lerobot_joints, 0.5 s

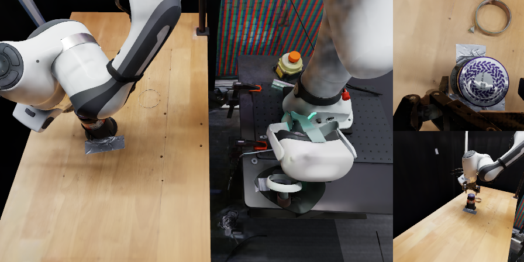R joints 4 33 14 -96 -39 123 -66, 668 112 148, 12 -39 -91, -96 -27 -1, 88. Camera 320 480 745, 3 -46 -89, -100 -7 0
{"j1.pos": 4.4, "j2.pos": 32.9, "j3.pos": 14.4, "j4.pos": -96.5, "j5.pos": -39.3, "j6.pos": 123.1, "j7.pos": -66.0, "grip.pos": 99}

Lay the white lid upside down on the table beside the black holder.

{"j1.pos": 18.1, "j2.pos": 35.3, "j3.pos": 6.7, "j4.pos": -97.7, "j5.pos": -61.5, "j6.pos": 113.7, "j7.pos": -50.9, "grip.pos": 100}
